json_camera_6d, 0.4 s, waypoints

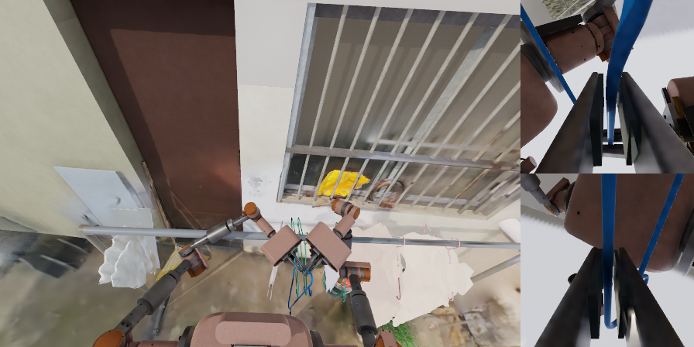R 152 320 707, -71 59 -38, 68 71 -19, 7. L 152 345 781, 59 53 -60, 76 -61 20, 8. Camera 2470, 4 -71 -71
{"right": {"position": [0.152, 0.320, 0.707], "rotation": [-0.156, 0.391, 0.907, 0.682, 0.707, -0.188], "gripper": 0.007}, "left": {"position": [0.152, 0.345, 0.781], "rotation": [0.263, 0.579, 0.771, 0.762, -0.615, 0.202], "gripper": 0.008}}

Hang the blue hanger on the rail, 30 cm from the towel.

{"right": {"position": [0.151, 0.321, 0.708], "rotation": [-0.155, 0.387, 0.909, 0.684, 0.706, -0.184], "gripper": 0.022}, "left": {"position": [0.152, 0.347, 0.781], "rotation": [0.258, 0.582, 0.771, 0.762, -0.613, 0.207], "gripper": 0.000}}
